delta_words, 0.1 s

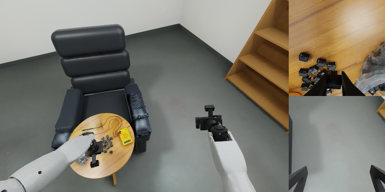R 359 737 429, 11 62 78, 99 -17 0, 89. L -296 932 288, 0 100 -1, -96 0 -27, 20. Base. Camera 1022, 0 78 63, 100 0 0

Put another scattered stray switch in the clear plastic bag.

L left 13 down 3 cw 1 tipright 1 close 17 B500500500
